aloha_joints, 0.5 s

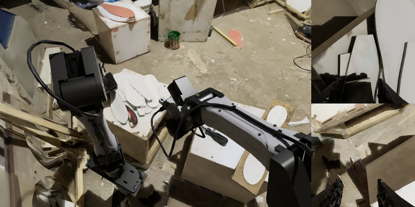R joints 57 102 76 -47 -4 -8, 201 103 83, 10 27 -96, 91 -42 -3, 39. L joints 46 96 49 -20 15 -13, 277 452 19, 45 8 -89, 75 -58 32, 39. Camera -124 4 704, 51 28 -81, 48 -87 0
[0.800, 1.684, 0.861, -0.348, 0.258, -0.231, 0.42, 0.999, 1.775, 1.318, -0.824, -0.066, -0.135, 0.41]

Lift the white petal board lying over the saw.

[0.800, 1.684, 0.861, -0.348, 0.258, -0.231, 0.41, 1.173, 1.778, 1.292, -0.556, 0.038, 0.194, 0.41]
